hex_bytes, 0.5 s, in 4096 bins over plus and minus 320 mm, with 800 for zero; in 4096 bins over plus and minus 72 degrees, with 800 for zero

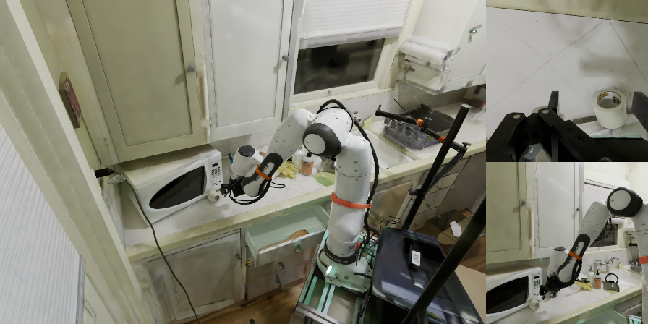R -57 981 1032, -22 94 26, -88 -8 -46, 75. Camera 1095, 0 60 80, 100 0 0

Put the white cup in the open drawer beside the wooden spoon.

72887386F7DD7B46E028B
